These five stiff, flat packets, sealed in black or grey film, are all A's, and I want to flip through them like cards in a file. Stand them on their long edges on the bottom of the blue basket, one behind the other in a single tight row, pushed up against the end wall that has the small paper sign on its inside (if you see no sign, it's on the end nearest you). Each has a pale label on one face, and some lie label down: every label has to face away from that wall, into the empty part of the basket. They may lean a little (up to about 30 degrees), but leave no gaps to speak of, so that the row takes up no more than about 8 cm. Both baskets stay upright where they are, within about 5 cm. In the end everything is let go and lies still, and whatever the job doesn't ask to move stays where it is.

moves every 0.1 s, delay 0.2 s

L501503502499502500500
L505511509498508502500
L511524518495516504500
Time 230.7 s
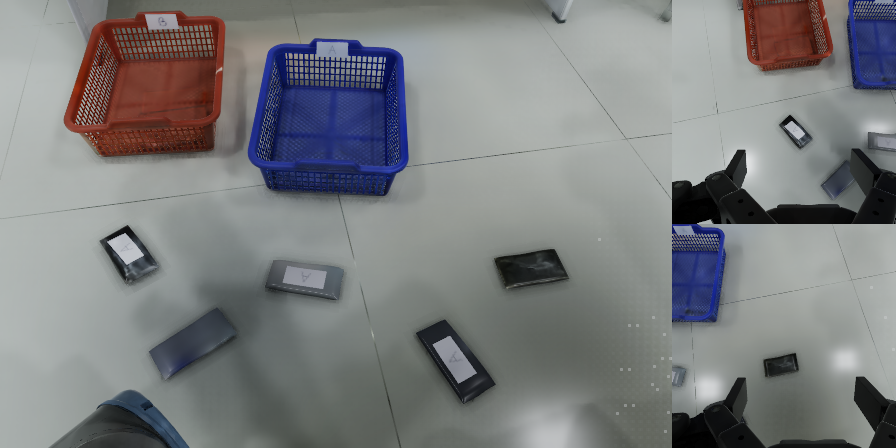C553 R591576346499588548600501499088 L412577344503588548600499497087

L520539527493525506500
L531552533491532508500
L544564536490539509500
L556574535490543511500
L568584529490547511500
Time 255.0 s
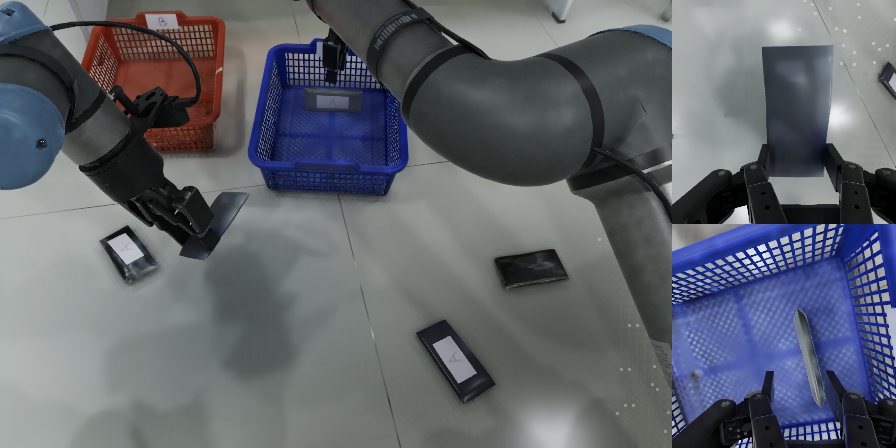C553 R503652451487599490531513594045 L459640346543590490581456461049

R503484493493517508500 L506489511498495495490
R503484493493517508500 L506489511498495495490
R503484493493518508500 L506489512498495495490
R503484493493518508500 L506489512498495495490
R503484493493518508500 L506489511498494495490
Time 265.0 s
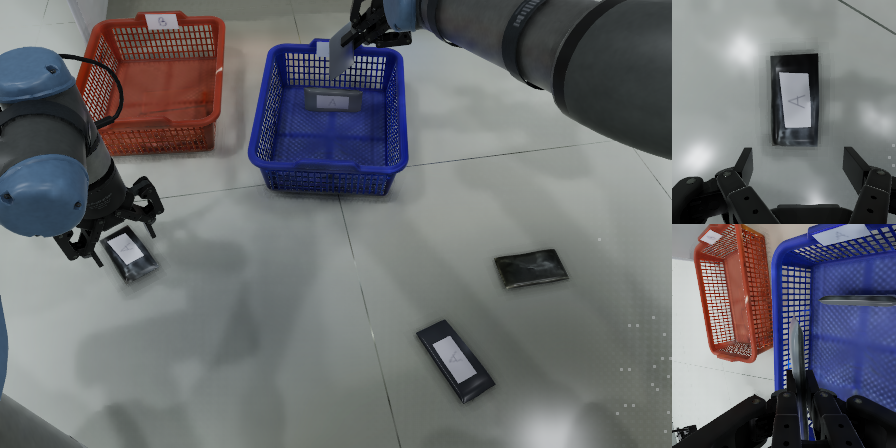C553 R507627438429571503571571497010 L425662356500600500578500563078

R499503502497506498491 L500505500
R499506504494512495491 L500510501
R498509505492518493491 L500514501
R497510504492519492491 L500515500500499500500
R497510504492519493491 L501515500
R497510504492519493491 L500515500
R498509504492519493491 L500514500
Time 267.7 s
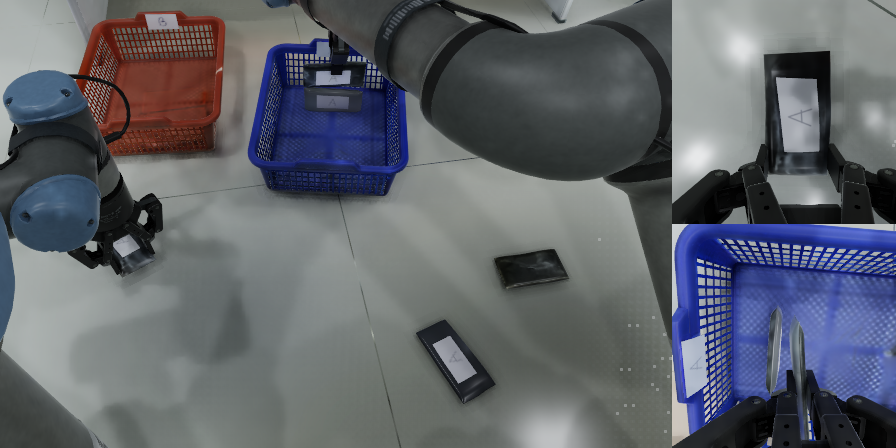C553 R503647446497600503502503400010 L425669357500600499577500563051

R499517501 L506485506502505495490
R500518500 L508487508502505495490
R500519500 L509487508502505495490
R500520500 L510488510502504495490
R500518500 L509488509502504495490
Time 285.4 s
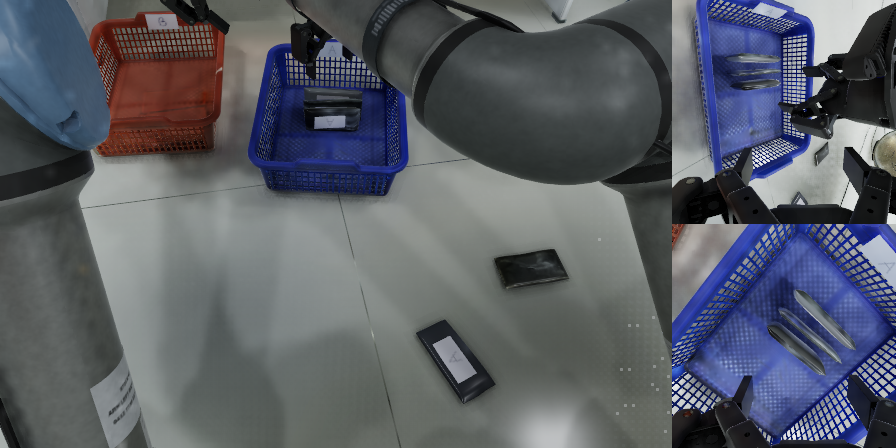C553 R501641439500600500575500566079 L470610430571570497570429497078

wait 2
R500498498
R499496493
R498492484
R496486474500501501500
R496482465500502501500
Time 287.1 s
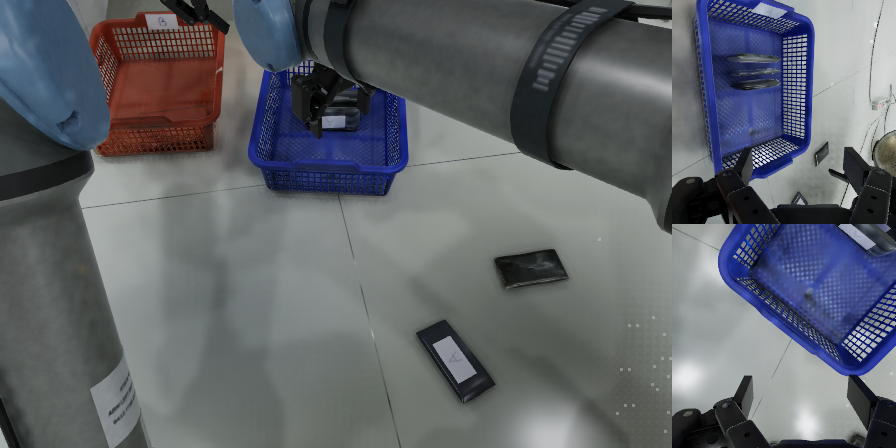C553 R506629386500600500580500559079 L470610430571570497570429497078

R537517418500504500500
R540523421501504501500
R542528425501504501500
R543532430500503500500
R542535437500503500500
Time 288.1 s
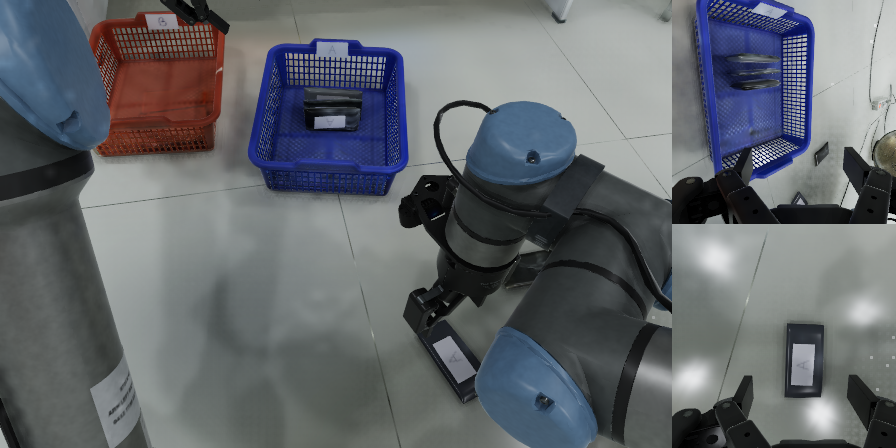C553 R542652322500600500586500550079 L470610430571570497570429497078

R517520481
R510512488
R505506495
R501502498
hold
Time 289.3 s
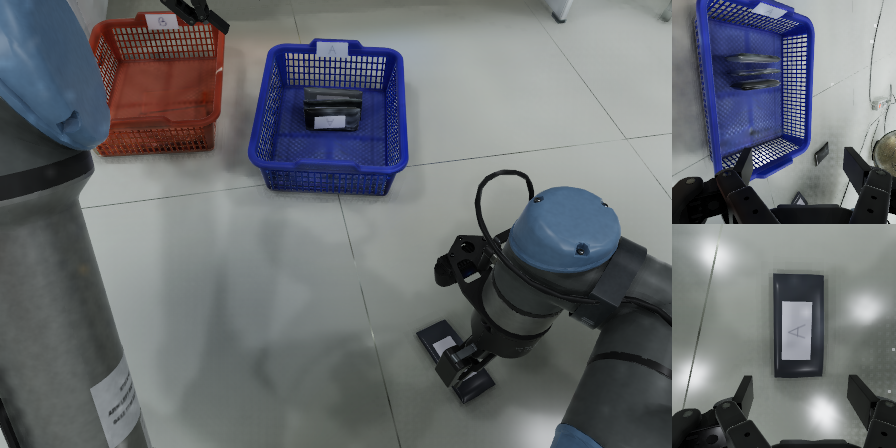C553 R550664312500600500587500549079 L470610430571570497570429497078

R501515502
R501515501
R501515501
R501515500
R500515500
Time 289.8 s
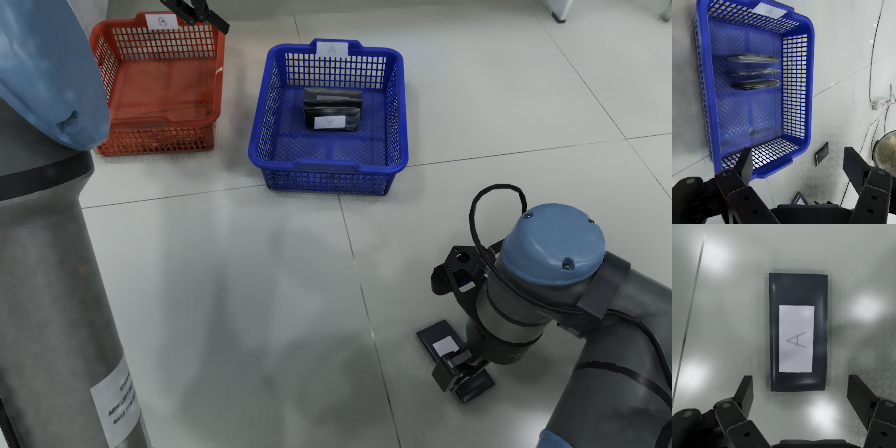C553 R551670313500600500587500549079 L470610430571570497570429497078

R500513500
R500512500
R500506500500499500460
R500503500500499500460
R500500500500499500460
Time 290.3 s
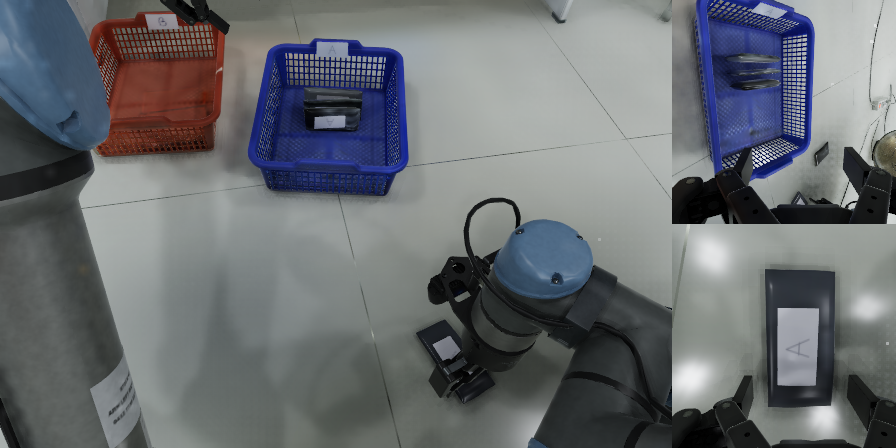C553 R551676313500600500587500549078 L470610430571570497570429497078

R500500500500500500460
R500500500500500500460
R500500500500500500460
R500494500500500500460
R500489500
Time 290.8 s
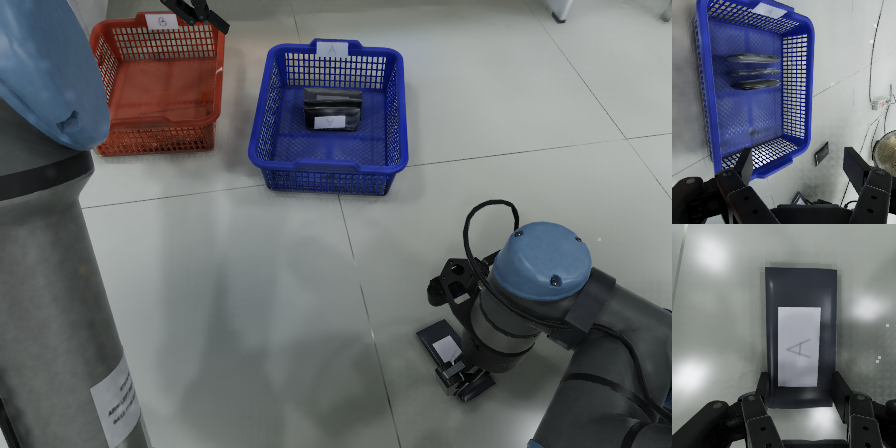C553 R551677313500600500587500549053 L470610430571570497570429497078

R499484501
R499484501
R499484501
R500484500
R500484500
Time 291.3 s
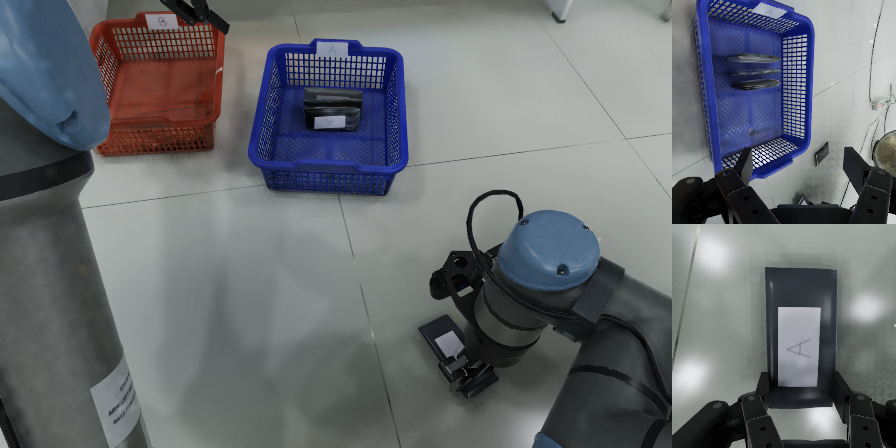C553 R551672313500600500587500549053 L470610430571570497570429497078

R499483500
R499489501
R499495501
hold
hold
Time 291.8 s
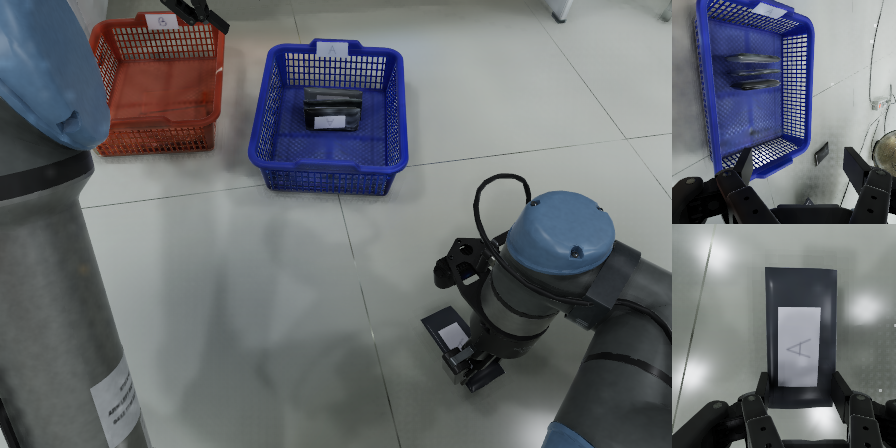C553 R551666313500600500587500549053 L470610430571570497570429497078

hold
L514509506
L546529520
L577547529
L575544524
L542524511
L511506503
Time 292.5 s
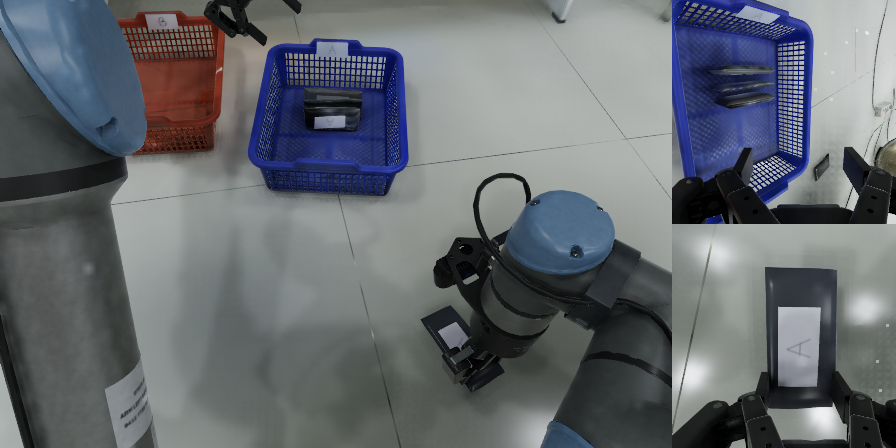C553 R551666313500600500587500549053 L487621437571571497570429497078

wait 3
R497498502500501501490
R487491507499503503490
R473481516498505505490
R459472528496508508490
R448466540495510511490
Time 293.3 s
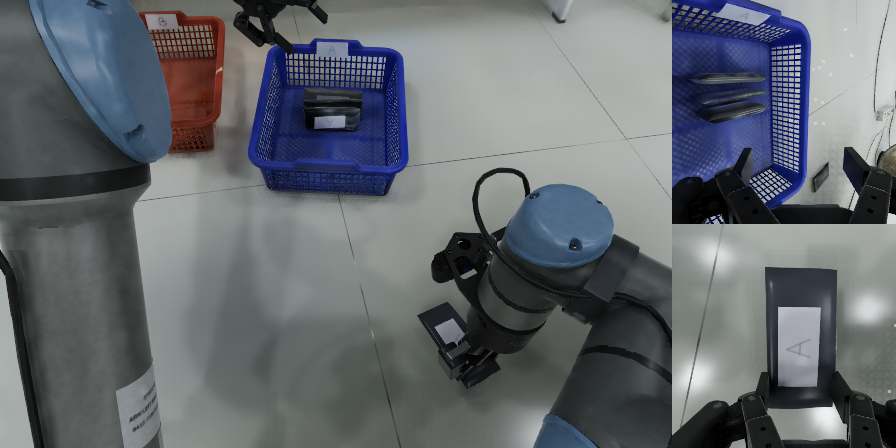C553 R549665314499600500588501548053 L494624439571570497570429497078

R440462553494512514490
R435459567495513515490
R435460581495514517490
R438463593495514518490
R445468602495514519490
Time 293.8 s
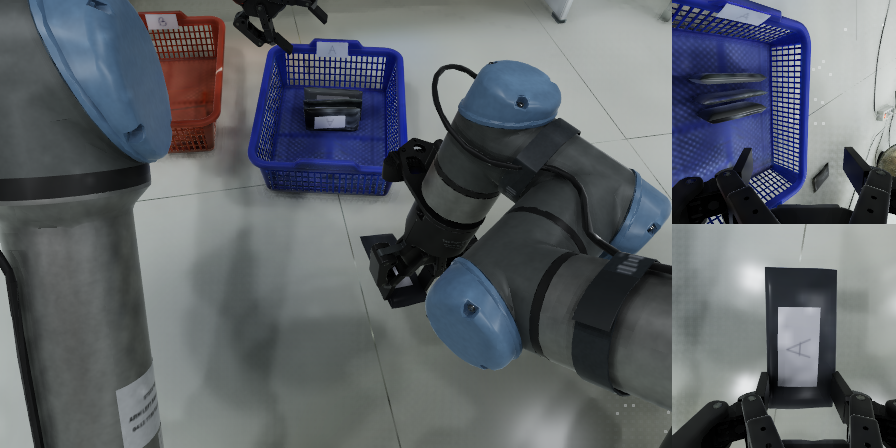C553 R522647337478597494592523531053 L494624439571570497570429497078

R453473609496513518490
R465480611497513518490
R477486610497512518490
R488492604498511517490
R497497595499509515490
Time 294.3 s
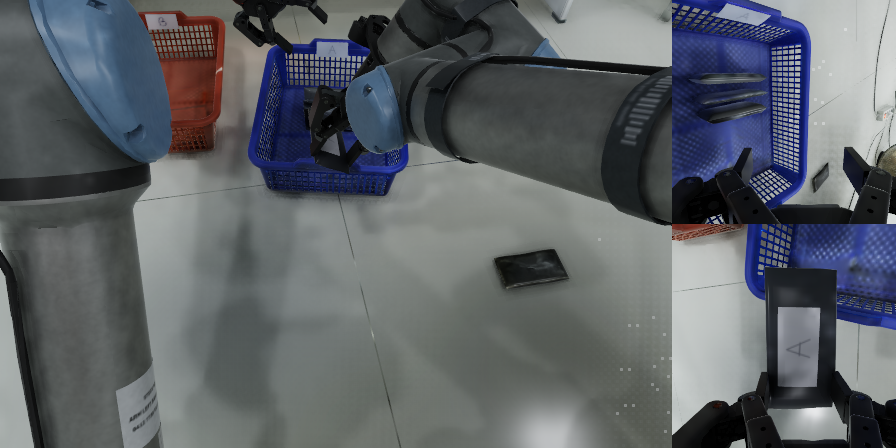C553 R501634380452588495587548512053 L494624439571570497570429497078

R504501582500508513490
R508503567500506511490
R509503549500505508490
R507503530499503505490
R503502513
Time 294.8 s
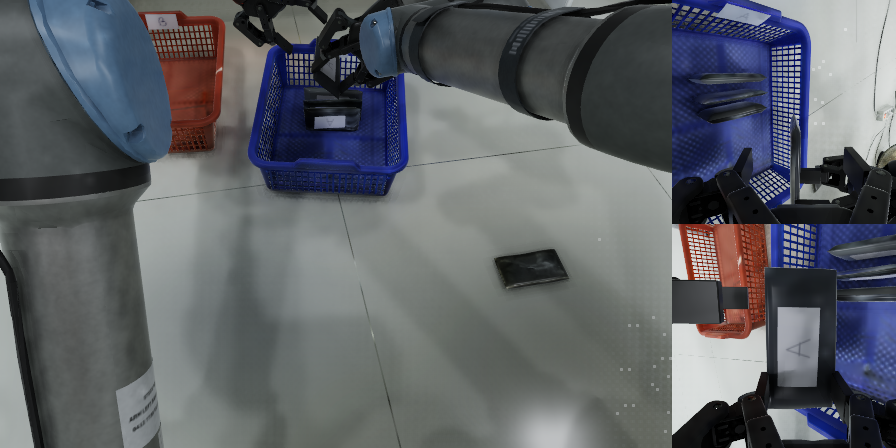C553 R499632423431573502573569499053 L494624439571570497570429497078

R501501502
hold
hold
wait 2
L504503500500500500466
L508506500500500500466
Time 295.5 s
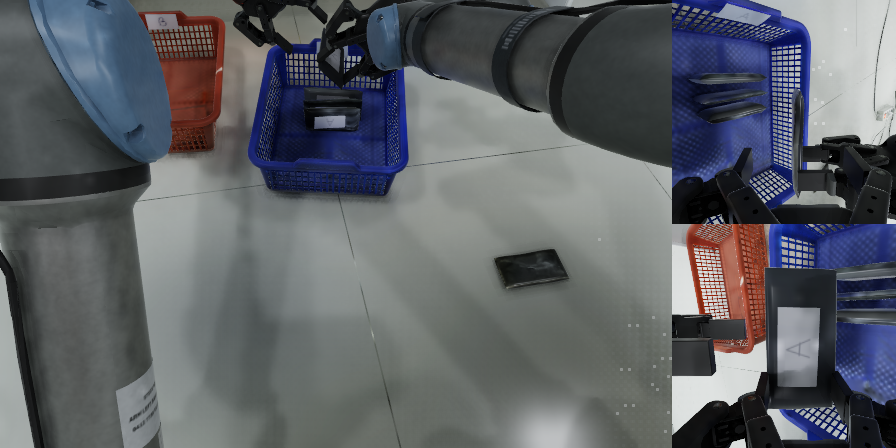C553 R500633429429571503570571497053 L494624439571570497570429497078

L511508500500500500468
L511509499500500500484
L511509499
L511509499
L511509500
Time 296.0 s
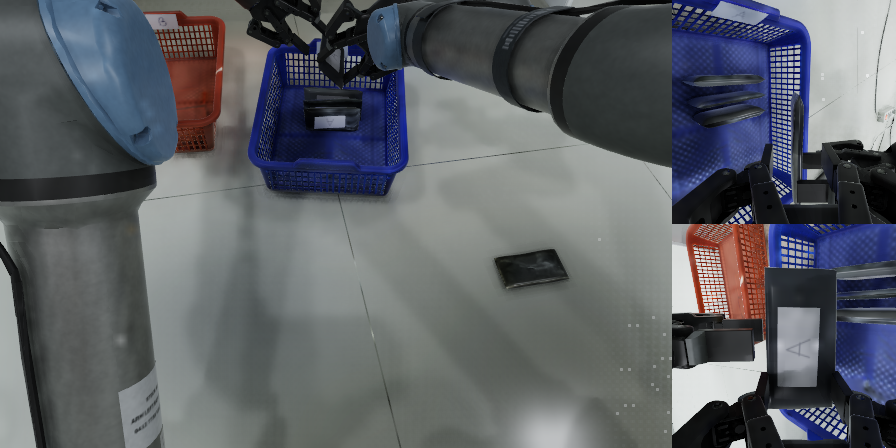C553 R500633429429571503570571496053 L497627439571570497570429497044

L510508500
L506505499500500500460
L503502499500500500460
L501501499499500500460
L501499499500500500474
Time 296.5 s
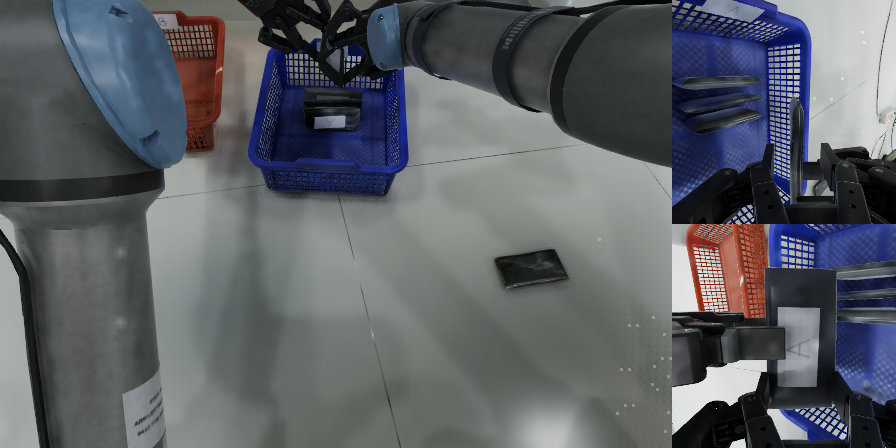C553 R500633429429571503570571496053 L501630439571570497570429497034

L501500499500500500489
L501500499500500500490
R499500501501499500526 L500499500500500501490
R499500501501499500526 L500499500500500500490
R500500501500500500526
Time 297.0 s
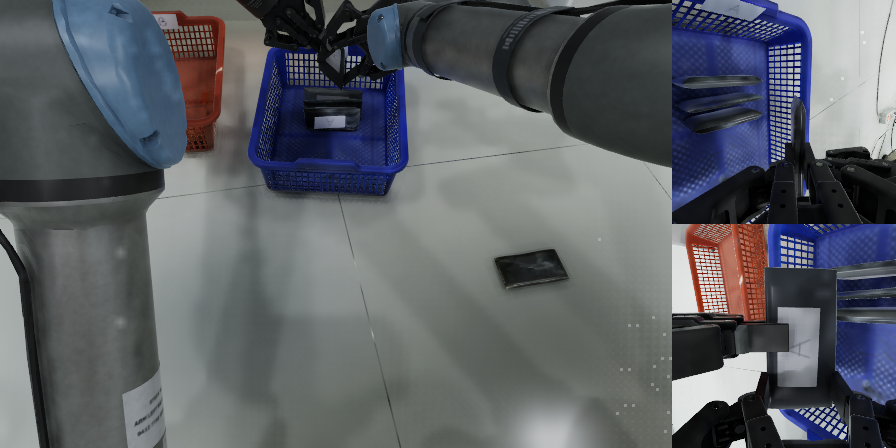C553 R500633429429571503571571496053 L501630439571570497570429497010

R500501500500500500519
R503498500500500500507
R506495500
R508493500
R509490500 L497497500
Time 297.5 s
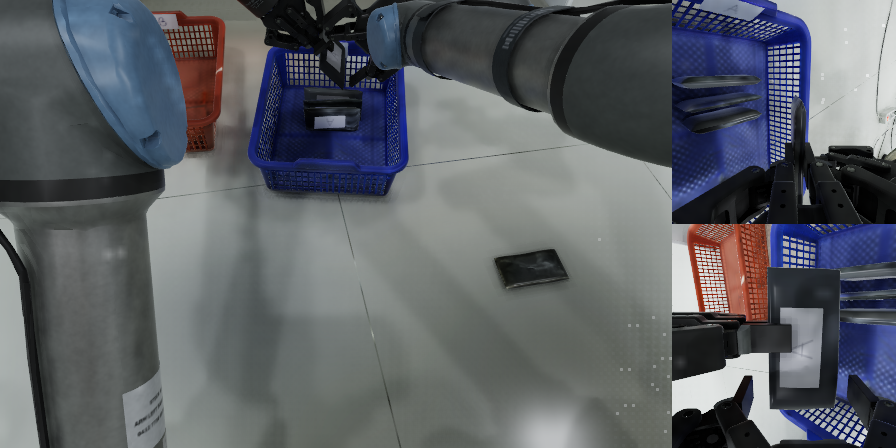C553 R501633429429571503571571497078 L501630439571570497570429497010

R510489500 L494494500
R511487500 L491491500
R511487500 L491489501
R511487500 L491489501
R511487500 L491489501
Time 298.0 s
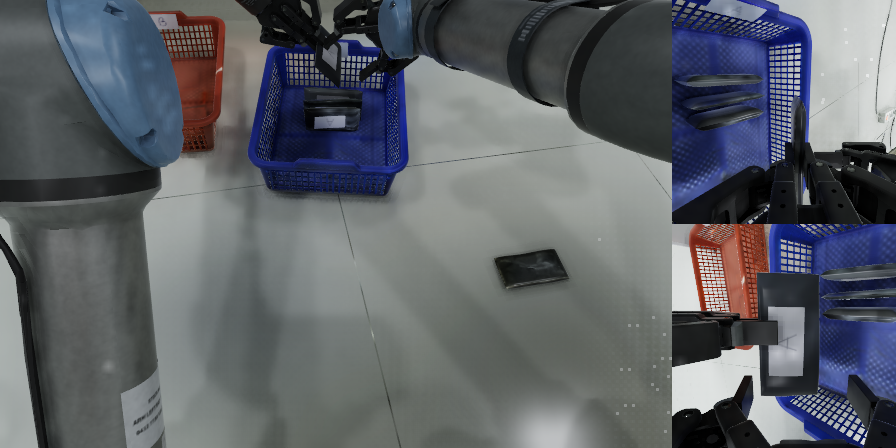C553 R504630428429571503571571497079 L499629439571570497570429497010

R507490500 L494492501
R503494500 L497495500
R501498500
R501498500
hold
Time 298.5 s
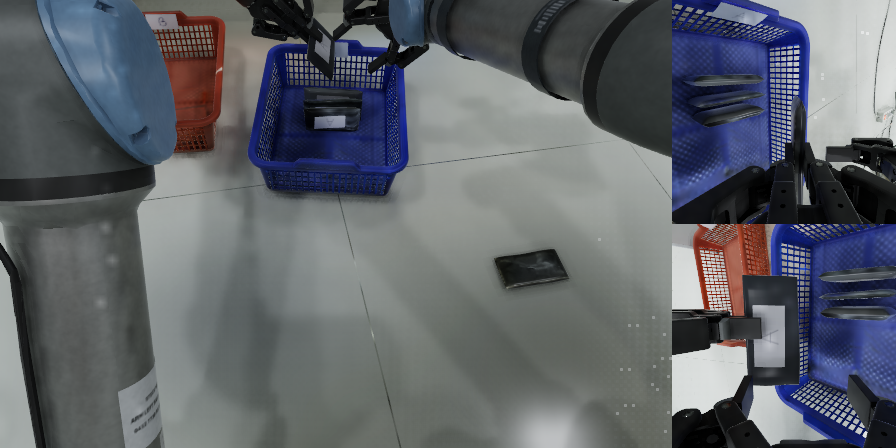C553 R508626428429571503571571497079 L496625439571570497570429497010

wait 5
R501501498499501499500
R506505493496504497500
R513511485492508494500
R520517476489513492500
R527521468486517489500
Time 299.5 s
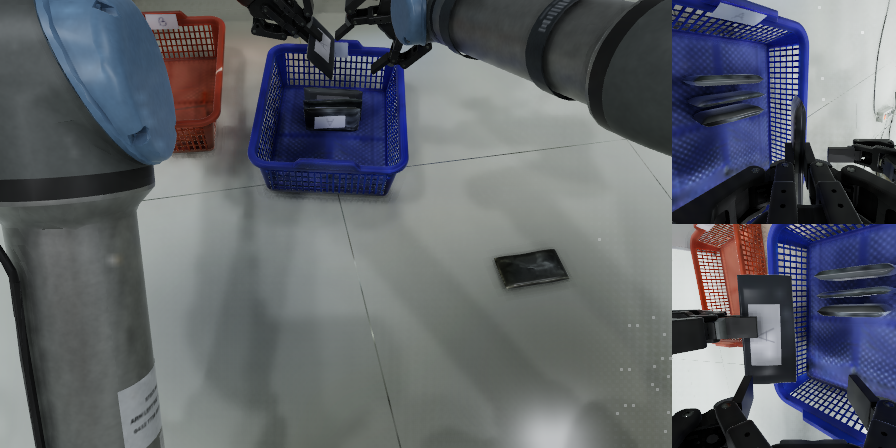C553 R510626427431572503572569493079 L496625439571570497570429497010

R534525461485521487500
R541528454483524485500
R547531448483526484500
R551532443483528483500
R555533439485530482500
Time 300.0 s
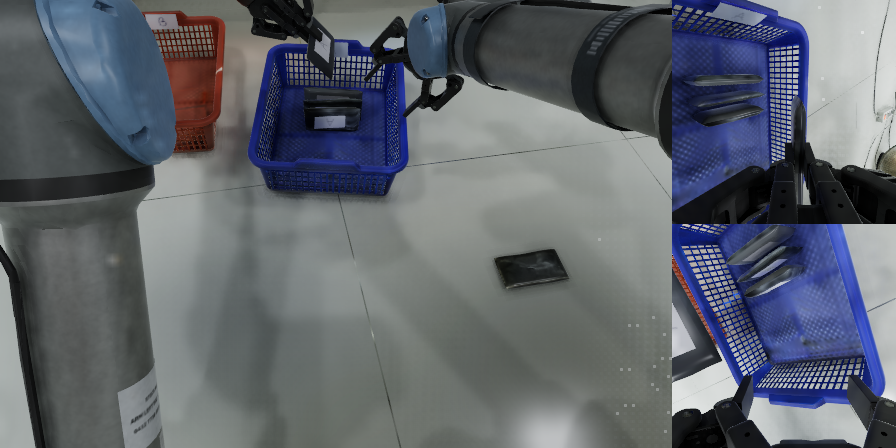C553 R522635413445583504576552461079 L496625439571570497570429497010

R558533436486531482500
R559531436488530482500
R558529438490529483500
R556527440493527483500
R551525445495525484500
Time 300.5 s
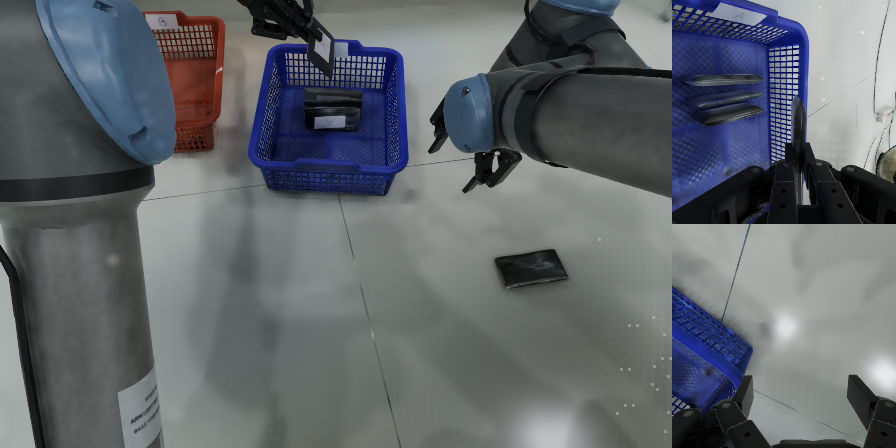C553 R550651383474597502554516417079 L496625439571570497570429497010

R545521451496521486500
R538517459497518489500
R529513469498513492500
R518509481499508495500
R508504492500503497500
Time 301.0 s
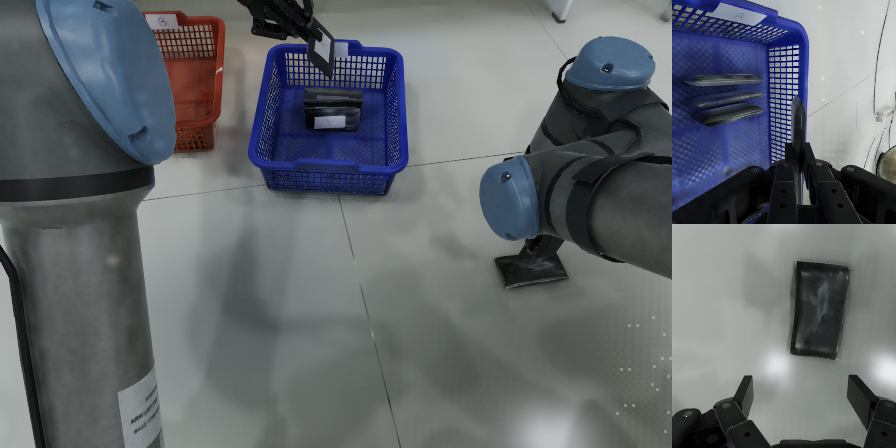C553 R572660361496600500524501403079 L496625439571570497570429497010

R502502498
hold
hold
hold
hold
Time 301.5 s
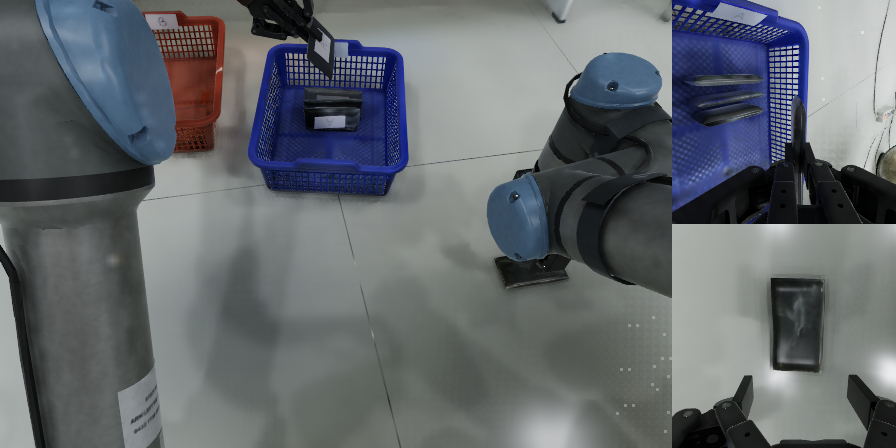C553 R575662357500600500519500402079 L496625439571570497570429497010

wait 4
R501505500 L501504499502506503491
R501510500 L502507498505513505491
R501514500 L504510497508518507491
R501514500 L504512497508519507490
R502515500 L504512496508519508491
R502515500 L504512497508519508491
R502515500 L505512496508519507491
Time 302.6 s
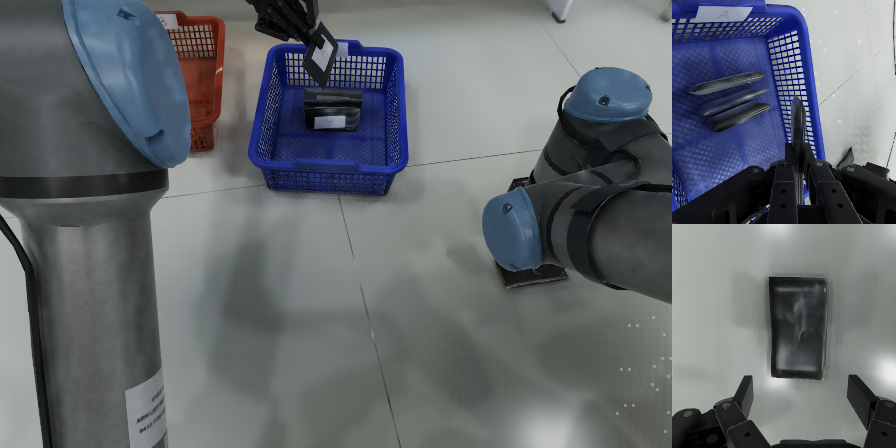C553 R575667357500600500519500402079 L497628438563577489573437475010

R501514500 L504512497508519507491
R501514500 L504512497508519507491
R500514500 L504512497508519508491
R500513499 L504512497508519507491
R500512499 L504512497508519507491
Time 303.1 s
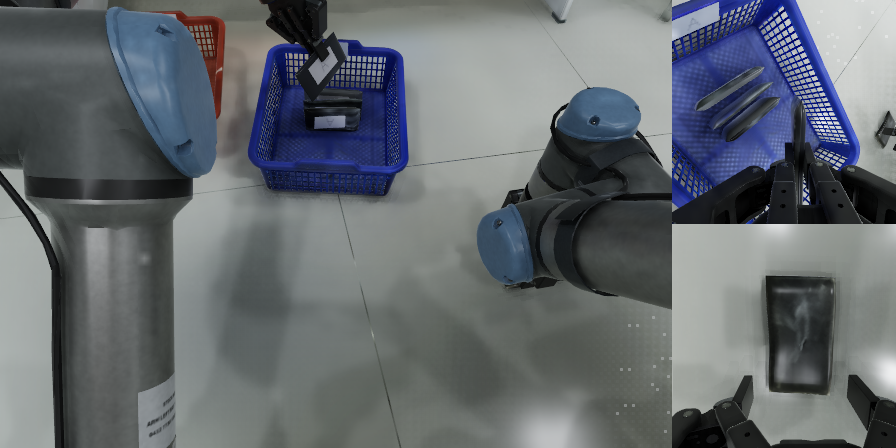C553 R575673358500600500519500402079 L498632436549586483568450446010

R500507500500501500460 L504512497508519507491
R500503500500501500460 L505512497508519508491
R500499500500500500460 L504512497508519508491
R500499500500500500460 L504512497508519507491
R500500500500500500460 L504512498508519507491
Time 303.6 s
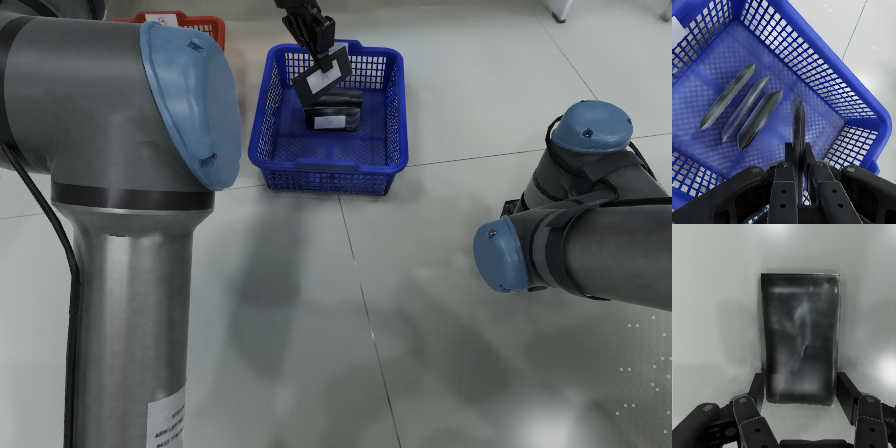C553 R575677357500600500518500402058 L499637435533593482553466422010

R500500501500500500460 L504512497508519507491
R500496501500500500460 L504510497508519508491
R500493500 L504510496508519507491
R500488500 L504509497508519507491
R500485501 L504509497508519507491
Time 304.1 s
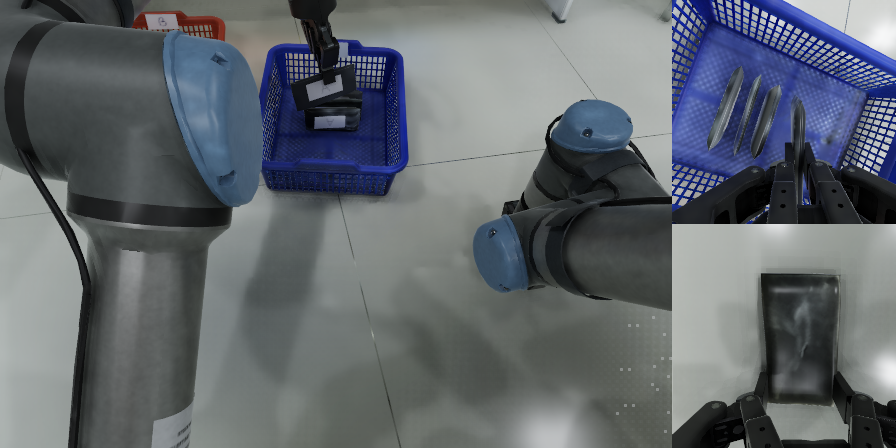C553 R575676357500600500519500402054 L501642433517598487530482406010

R500483502 L504510497508519508491
R500483501 L504511497508519507491
R499484502502497502490 L503512498507515506491
R498484503503494503490 L503513498505511504491
R495485505504492504490 L502515499503505502491
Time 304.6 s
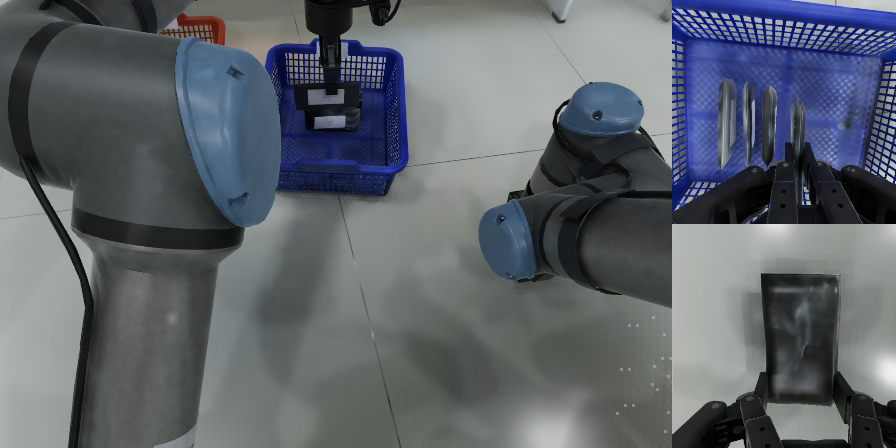C553 R575671357500600500518500402054 L502646432504600495505495400009

R494485506503492504490 L502515499
R492486508504492505490 L501515500
R492487509504492505490 L501516500
R491488509504492504490 L501519500
R492489509503492504490 L501519499
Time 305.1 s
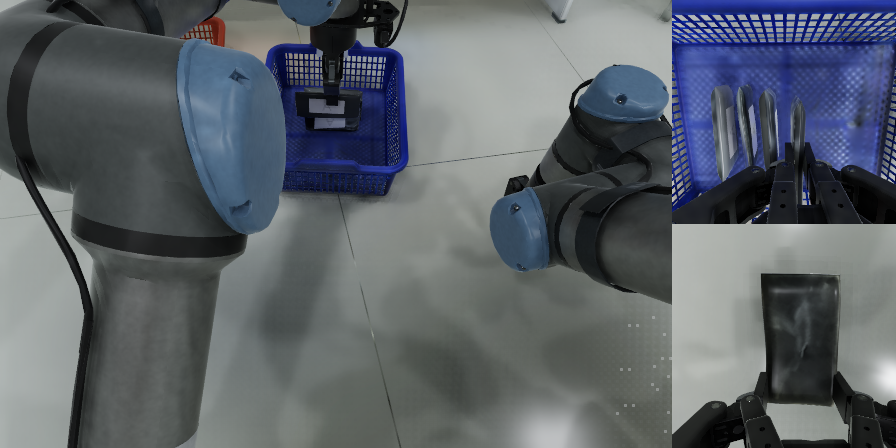C553 R573664360494600505530507405054 L502652432500600500496500400009

R491488510503492504490 L501518499
R491489509504492504490 L501518499
R491489509504492504490 L501518500
R491489509504492504490 L501519500
R491488509503493505490 L501517499
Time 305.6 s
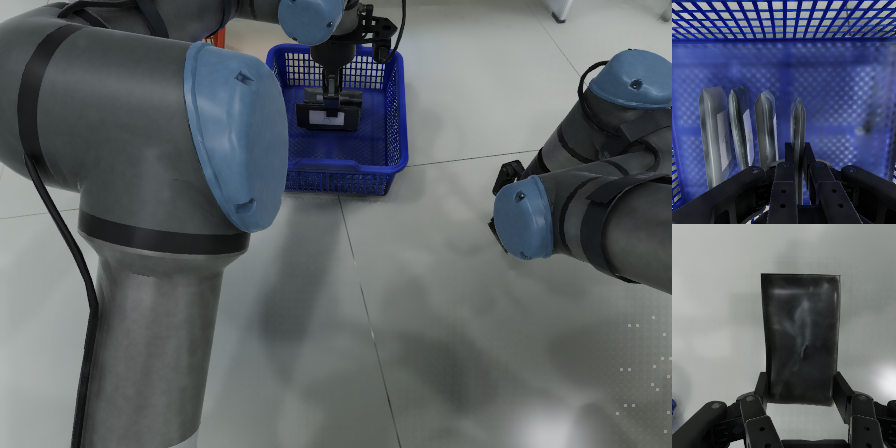C553 R569659363488599508541513409054 L502658432500600500496500400009

R491488509504493504490 L501515499
R491488509504492505490 L501509499
R491489509504492504490 L501506500
R491488510504492504490 L501503499499500500514
R491489510504492504490 L501503499499500500509
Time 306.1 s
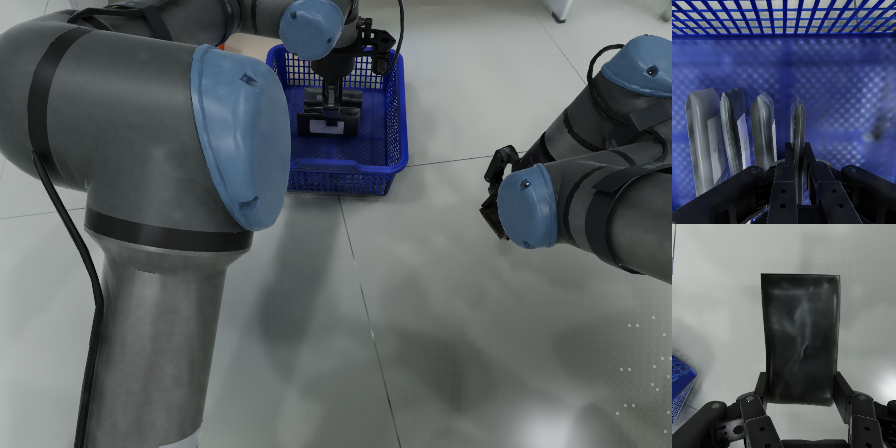C553 R565654367479597512551522417054 L502664432500600500496500400009

R491489509503492504490 L501503500500500500509
R491489509503492505490 L501503500
R491489509503492504490 L501497500
R491489509504492504490 L500490499
R491489509504492504490 L500484500
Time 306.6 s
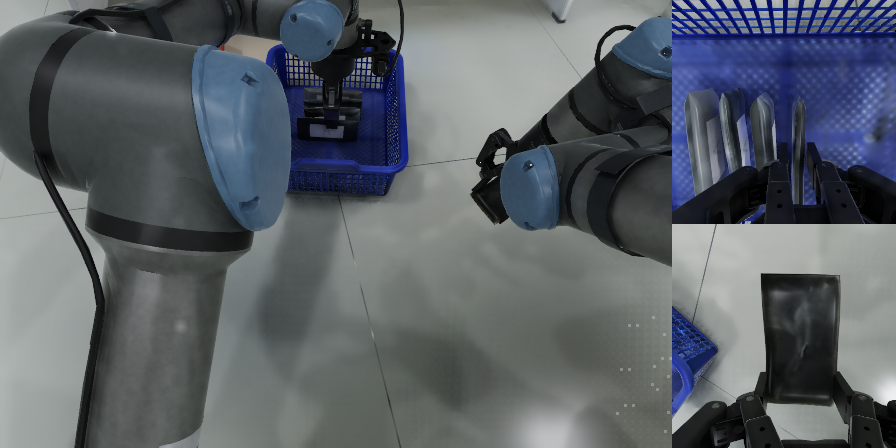C553 R561649371471595514560529425054 L503665432500600500496500400018

R492489509504493504490 L500481501
R492489509503492504490 L500481501500499500526
R491488509503492504490 L500481501499497499526
R491489509503492505490 L499481502496492497524
R491489509504493505490 L498481503495487494511
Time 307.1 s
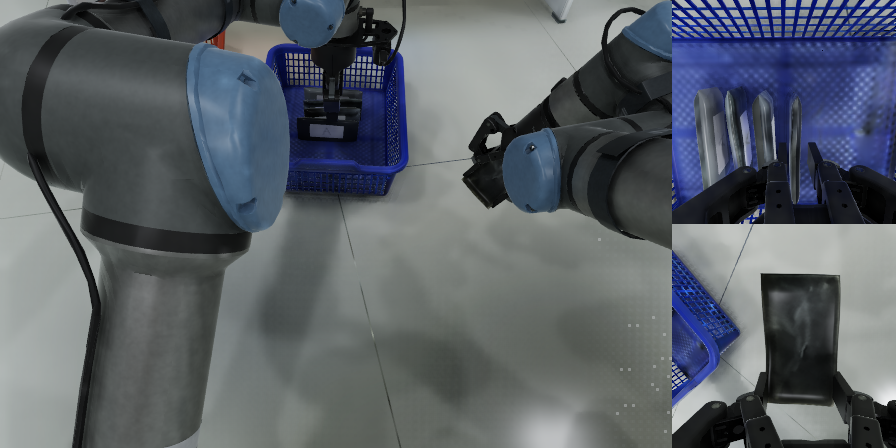C553 R557645374464592515566536434054 L503660432500600499496499400020

R491489509504492504490 L496483504493483493500
R491488509504492504490 L495487503492481493500
R491489509503492504490 L496485504492481493500
R492489509503493504490 L496486503492481492500
R492489509503492504490 L496486503492481492500
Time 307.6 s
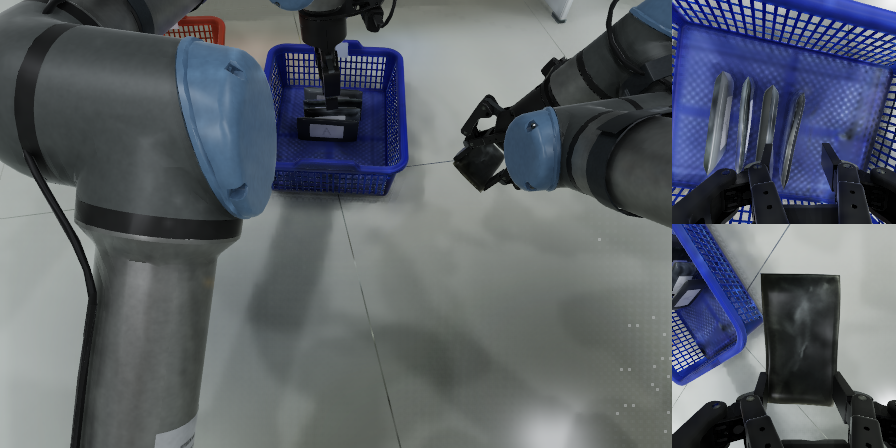C553 R553639378456588515571545446054 L501651432510599491518489402044

R492489508504492504490 L495486504491480492500
R491489508504492504490 L496485504491480492500
R491489508504492504490 L496485504492480492500
R491489509503492504490 L496485503492481493500
R492489509503492505490 L495485504492481493500
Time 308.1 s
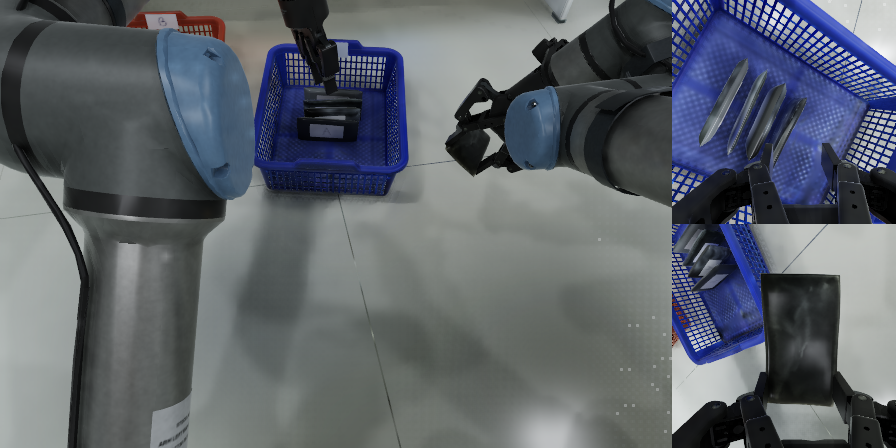C553 R549634382448585514574552458054 L500645434526595483544472415044

R491489509503492504490 L496483504492481492500
R492489509504492504490 L496484504492480492500
R491489508504492504490 L496483503492480492500
R491489508503492505490 L495483503492480493500
R491489508503492504490 L495483504492480492500
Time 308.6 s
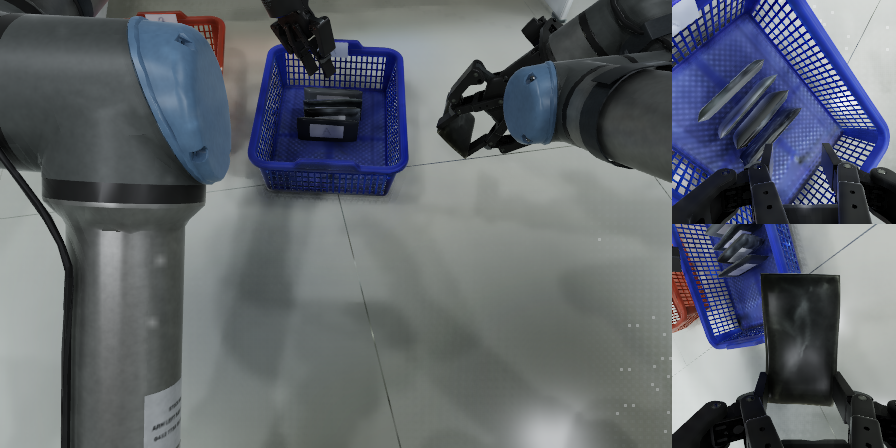C553 R545629386442580511575559471054 L498639435543588482563456436044

R492489509503492504490 L496483504492481492500
R492489509504493504490 L496483504492481492500
R492489509503493505490 L496483504492481493500
R491489508503492504490 L495482504492480493500
R491489508503492504490 L495483504492480492500
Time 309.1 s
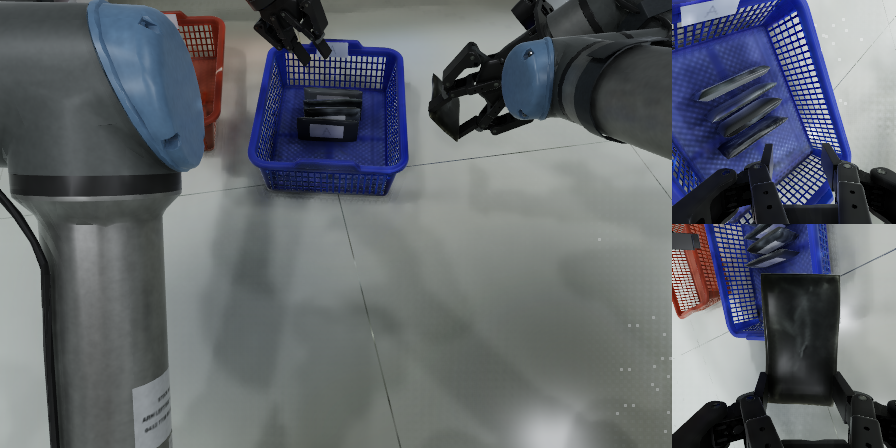C553 R541625389435576508574565484054 L496632437558580486573441464044

R491489509504492504490 L495483504492480492500
R491489509504492504490 L495483504492481492500
R495493506502495503490 L497488502495488495500
R498496502 L498494501498495498500
L500498500
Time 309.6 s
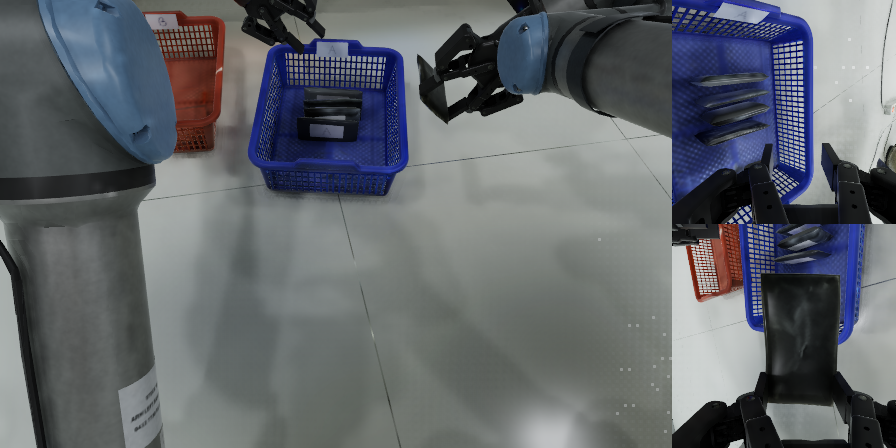C553 R537620393430572504571570495054 L494626438569572495572431493044

L500498500
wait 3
R494502510
R476506533
R450514562
R428524579
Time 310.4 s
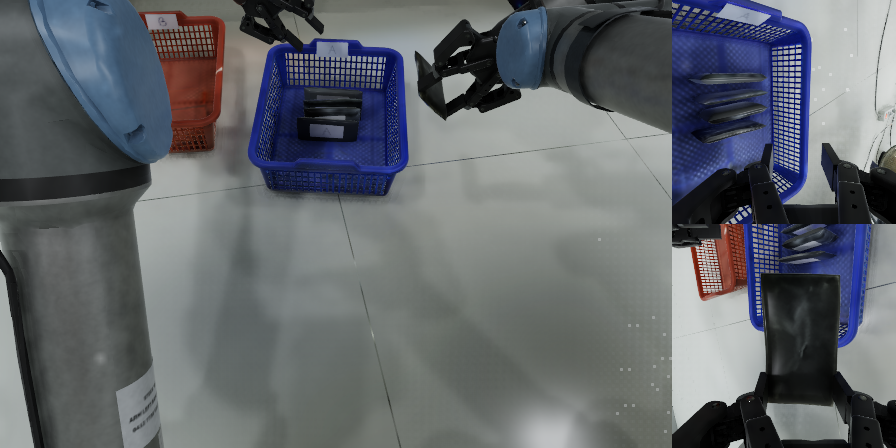C553 R535620395429571503570571496054 L494625439571571497571429497044

R418532579
R423534565
R445526542
R474514519
R493504505
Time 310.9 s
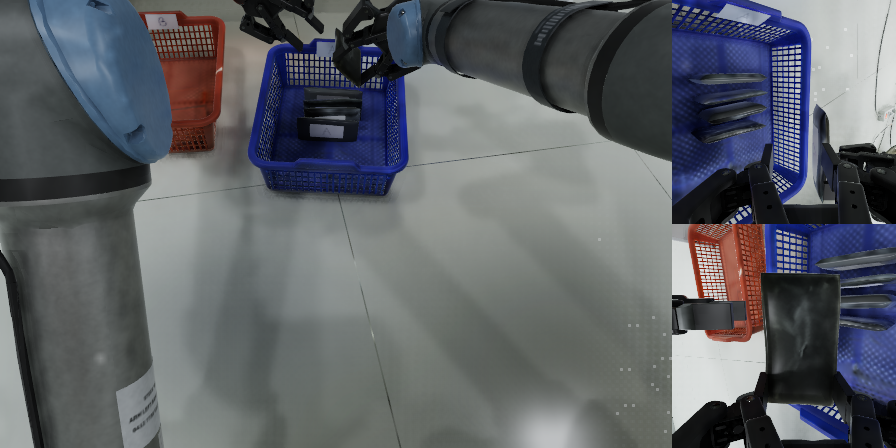C553 R504631426429571503570571497054 L494624439570571497571429497044

hold
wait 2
L504503500
L507505500
L510508500
L510511500
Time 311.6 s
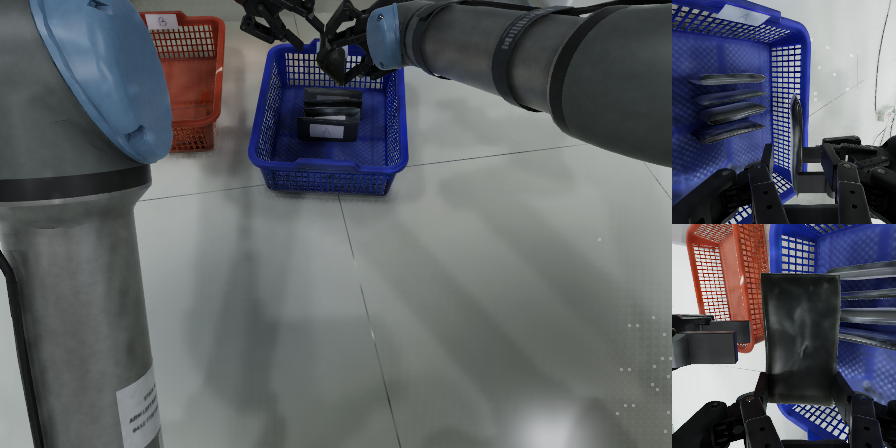C553 R500633429429571503571571497054 L495624439570571497571430497044

L511512499
L511512499
L510510499
L509510500
L506507500499500499460
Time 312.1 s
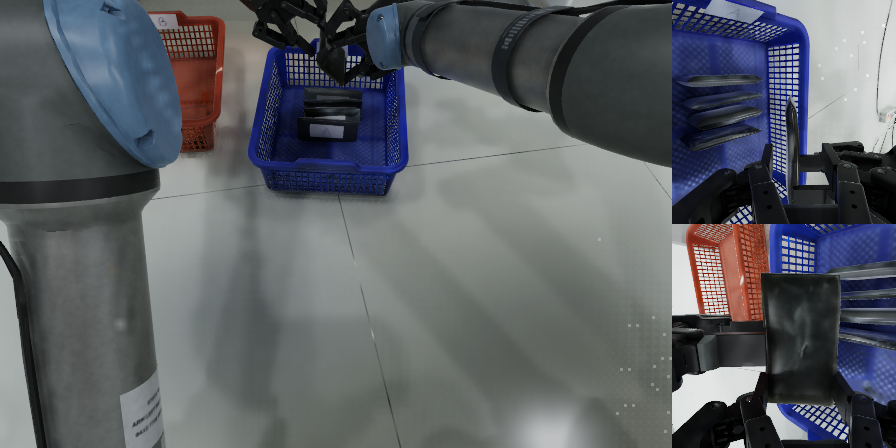C553 R500633429429571503571571497054 L499627439570571497571430496044

L503505500499500499460
L500503500499500500460
L500503500499500500474
L501502499499500500489
L501502499500500499489
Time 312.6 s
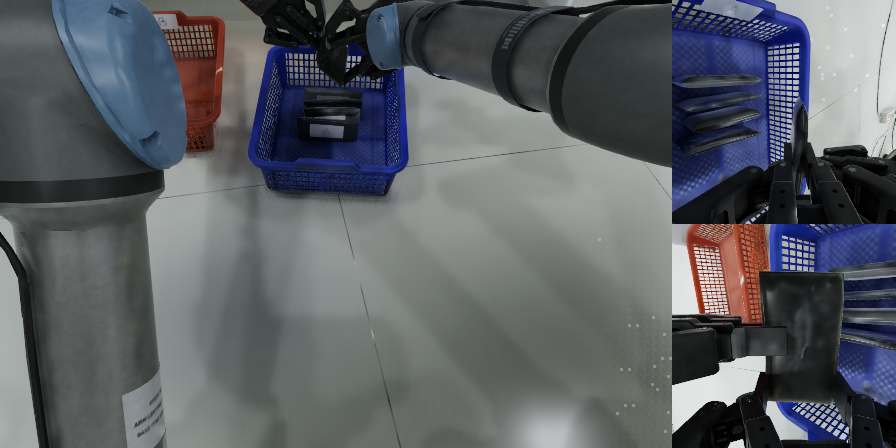C553 R500633429429571503571571497054 L501629439570571497571430497011

R500500500500500500524 L501502499500500500489
R500500500500500500524 L501502499
R500499500500500500524
R500500500500500500517
R503497499500500500505
